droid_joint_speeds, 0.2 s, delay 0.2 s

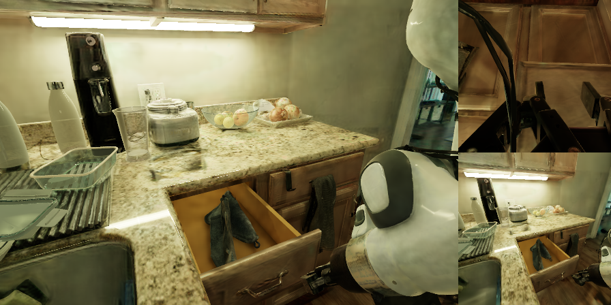R joints 25 30 34 -139 -96 131 151, 303 356 -116, 59 -12 -80, 16 99 -3, 44. Camera 104 699 314, 78 -51 -36, -56 -83 -3

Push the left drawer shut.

[0.03, -0.01, -0.04, 0.00, 0.00, 0.02, 0.00, 0.50]
